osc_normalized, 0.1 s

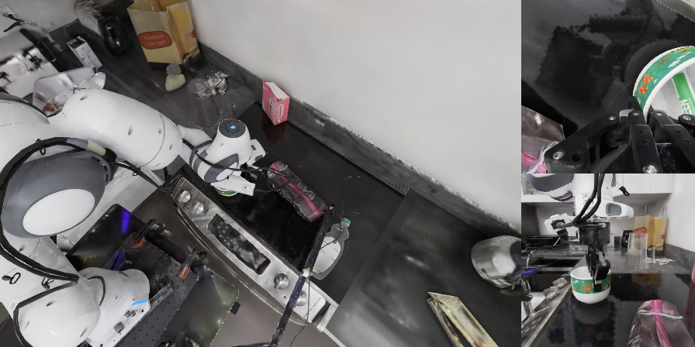R 508 -109 68, 1 0 -100, -27 96 -1, 6. Camera 209 -370 914, 39 23 -89, 51 -86 0

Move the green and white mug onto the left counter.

[0.002, 0.002, 0.051, 0.000, 0.000, 0.000, 1.00]
